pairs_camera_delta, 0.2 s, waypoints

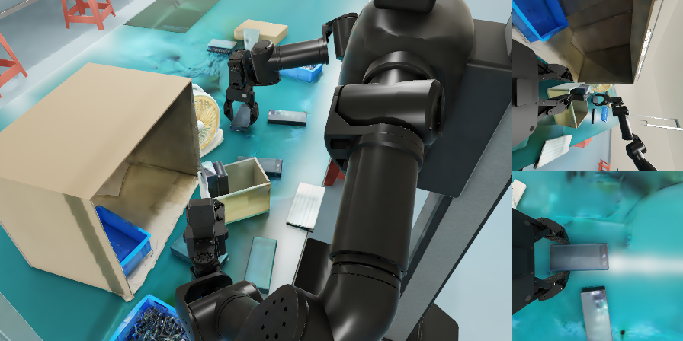R -52 -179 1434, 2 68 73, 96 19 -20, 67. L -121 78 933, -12 -49 86, 99 -8 9, 30. Camera 872, 0 -73 -69

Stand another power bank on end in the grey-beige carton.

R: position x=+20 y=+19 z=-21 rotation rx=+0.0 ry=-3.0 rz=-2.8 grip=-19 | L: rotation rx=+0.0 ry=-0.1 rz=-0.1 grip=-1
